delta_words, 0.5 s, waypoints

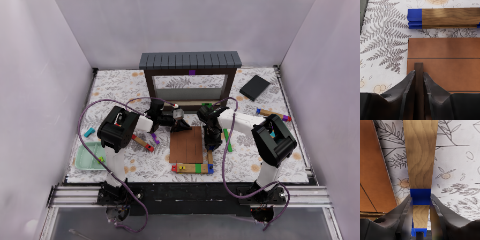R 123 925 394, -6 100 2, 100 6 -1, 20. L 18 913 509, 97 25 0, -1 2 -100, 11. Camera 949, -2 86 51, 100 2 0

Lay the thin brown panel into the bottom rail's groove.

R right 4 down 6 near 3 tipnear 1 tipright 1 close 20 L right 1 down 4 near 9 tipnear 1 close 11
